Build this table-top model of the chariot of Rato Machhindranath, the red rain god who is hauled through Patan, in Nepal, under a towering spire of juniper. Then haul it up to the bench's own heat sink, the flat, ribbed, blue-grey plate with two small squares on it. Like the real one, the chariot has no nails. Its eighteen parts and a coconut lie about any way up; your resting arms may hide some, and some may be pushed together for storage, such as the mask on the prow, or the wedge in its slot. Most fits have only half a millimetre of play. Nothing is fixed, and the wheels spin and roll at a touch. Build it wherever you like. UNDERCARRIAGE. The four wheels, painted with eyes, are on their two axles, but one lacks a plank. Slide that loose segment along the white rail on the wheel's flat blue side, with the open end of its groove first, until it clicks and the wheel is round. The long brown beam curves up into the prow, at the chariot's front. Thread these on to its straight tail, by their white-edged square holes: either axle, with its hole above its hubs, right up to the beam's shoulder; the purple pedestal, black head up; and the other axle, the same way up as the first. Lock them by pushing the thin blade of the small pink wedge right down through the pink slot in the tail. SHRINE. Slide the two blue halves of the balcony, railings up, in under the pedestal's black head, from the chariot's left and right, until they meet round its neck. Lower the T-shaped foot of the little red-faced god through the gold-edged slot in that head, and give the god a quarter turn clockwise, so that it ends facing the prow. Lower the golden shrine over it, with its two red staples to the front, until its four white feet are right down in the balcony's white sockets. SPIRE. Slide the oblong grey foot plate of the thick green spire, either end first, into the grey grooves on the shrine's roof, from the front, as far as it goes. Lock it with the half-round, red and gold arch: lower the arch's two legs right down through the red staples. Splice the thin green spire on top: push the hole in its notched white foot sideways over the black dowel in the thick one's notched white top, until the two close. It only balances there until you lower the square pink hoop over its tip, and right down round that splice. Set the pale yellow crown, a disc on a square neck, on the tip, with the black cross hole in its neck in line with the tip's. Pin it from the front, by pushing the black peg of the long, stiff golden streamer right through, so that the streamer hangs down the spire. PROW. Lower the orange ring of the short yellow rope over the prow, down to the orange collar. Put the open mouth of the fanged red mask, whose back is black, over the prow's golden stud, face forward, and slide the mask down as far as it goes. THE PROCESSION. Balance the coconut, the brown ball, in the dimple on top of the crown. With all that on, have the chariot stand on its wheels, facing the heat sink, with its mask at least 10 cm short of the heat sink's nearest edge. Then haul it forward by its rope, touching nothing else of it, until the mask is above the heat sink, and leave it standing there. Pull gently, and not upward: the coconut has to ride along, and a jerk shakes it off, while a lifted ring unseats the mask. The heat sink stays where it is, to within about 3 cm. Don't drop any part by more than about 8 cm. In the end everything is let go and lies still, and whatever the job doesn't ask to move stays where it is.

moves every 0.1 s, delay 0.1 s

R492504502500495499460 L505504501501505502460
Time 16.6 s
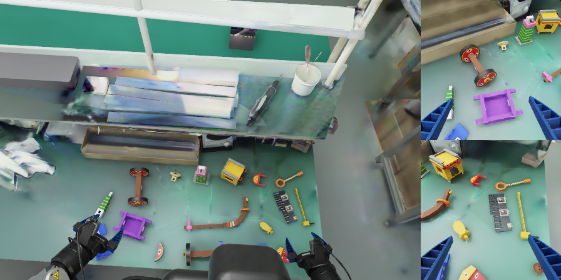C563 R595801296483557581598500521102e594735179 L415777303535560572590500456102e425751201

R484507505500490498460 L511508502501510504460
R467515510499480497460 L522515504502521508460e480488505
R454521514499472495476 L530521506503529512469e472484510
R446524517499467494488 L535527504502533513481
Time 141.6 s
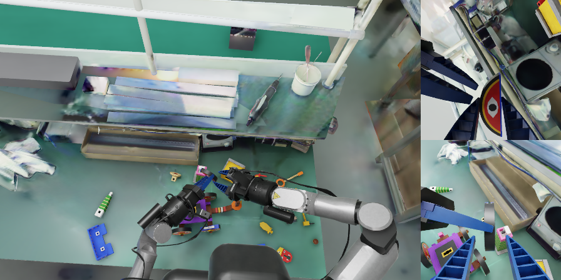C563 R511769345425550543548495588041e612693286 L506770348566509574458586528028e440769233

R489506506
R495503503
R498501501
hold
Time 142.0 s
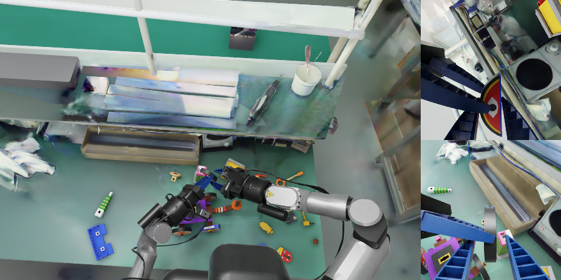C563 R507771347425550543547495588041e608695289 L506770348566509574458586528028e440769233

hold
R499500500499500501465
R499500500500500501465
R500501500500500500477
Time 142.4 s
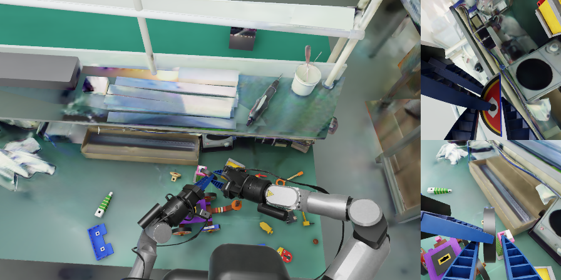C563 R507771347425550543547496588022e608696289 L506770348566509574457586528028e440769233

R501501500500500500491
R501500500500500500491
R500500500500501500491
hold
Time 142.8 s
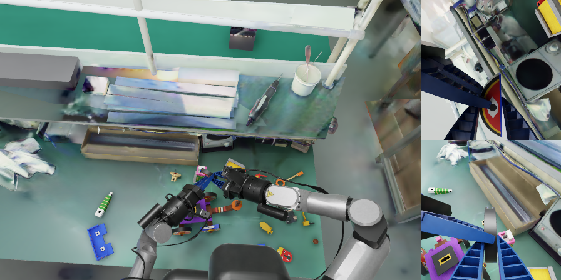C563 R507771347425550543548496588016e608696289 L506770348566509574457586528028e440769233

hold
hold
hold
L500499500500500499516
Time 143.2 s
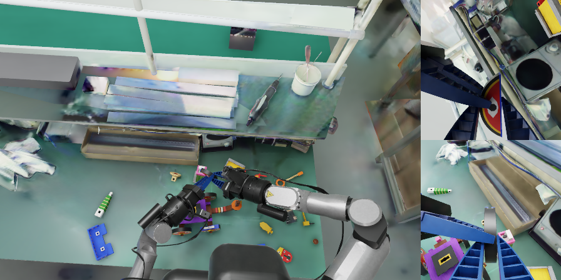C563 R507771347425550544548495588016e608696289 L506770348566509574457586528028e440769233

L500499500500500499516
L500500500500500500512
hold
hold
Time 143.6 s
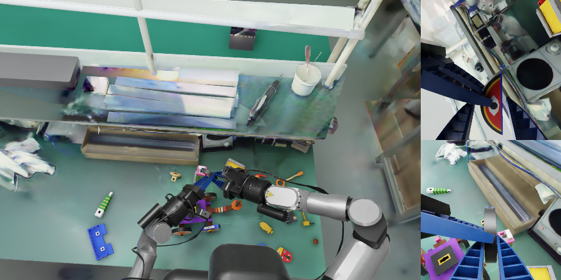C563 R507771347425550544548495587016e608696289 L506770349566508575458586528042e440769233

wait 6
L497500496
L493499493
L484499486500500502500
L477499481501499504500e475489481
